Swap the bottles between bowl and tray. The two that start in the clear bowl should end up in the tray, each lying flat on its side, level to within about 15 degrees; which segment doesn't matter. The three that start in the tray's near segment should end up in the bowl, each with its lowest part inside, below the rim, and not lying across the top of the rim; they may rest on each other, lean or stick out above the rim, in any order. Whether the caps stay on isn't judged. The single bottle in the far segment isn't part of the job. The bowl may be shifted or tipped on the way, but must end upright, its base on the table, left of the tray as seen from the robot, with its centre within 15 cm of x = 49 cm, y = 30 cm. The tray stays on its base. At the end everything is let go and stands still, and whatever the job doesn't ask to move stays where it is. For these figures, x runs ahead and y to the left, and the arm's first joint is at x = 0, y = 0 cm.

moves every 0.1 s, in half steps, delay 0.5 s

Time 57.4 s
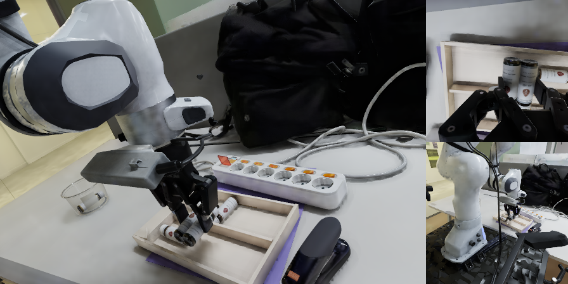C522 R469571341500600500416500555046e440408301

R439492547
R450492540
R452494540
R448494545
R448494545
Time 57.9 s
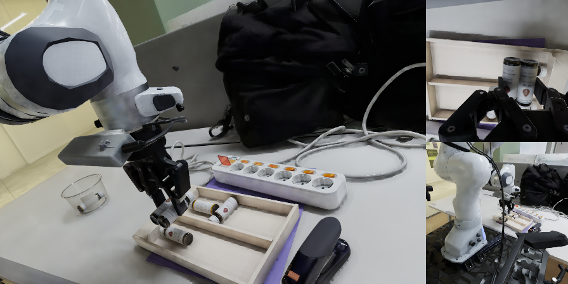C522 R458568350500600500416500555046e432405300

R450494544
R450494542
R448496543
R448496543
R448494543
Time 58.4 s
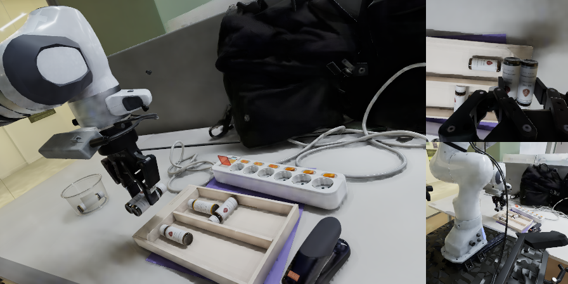C522 R443566361500600500416500555046e425405303

R448494543
R448494545
R448496545
R450494544
R448494543
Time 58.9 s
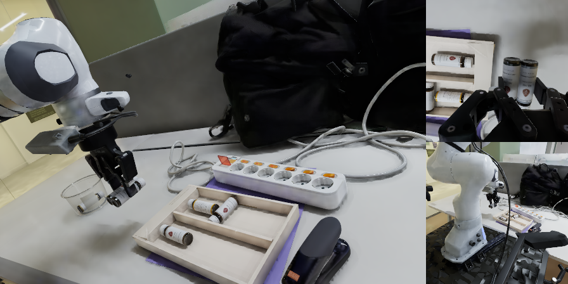C522 R428565373500600500416500555046e419407307

R448494543
R448494545
R448494545
R448494545
R446494543
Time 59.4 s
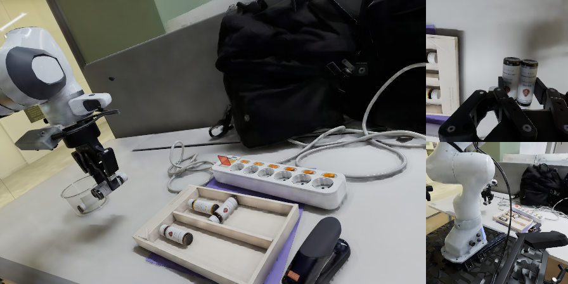C522 R414564384500600500417500555046e414410312

R446494543
R446496545
R446498545
R469500527
R474500522
